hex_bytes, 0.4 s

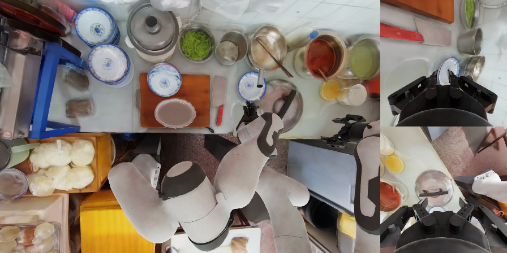R 691 619 -81, 0 100 -1, -59 -1 -80, 85. L 434 855 24, 7 74 67, 8 -67 74, 27. Camera 969, 14 99 -9, 99 -14 0

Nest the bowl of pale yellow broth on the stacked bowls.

8008008008008008000047557BE84D7FE7B185AAD4
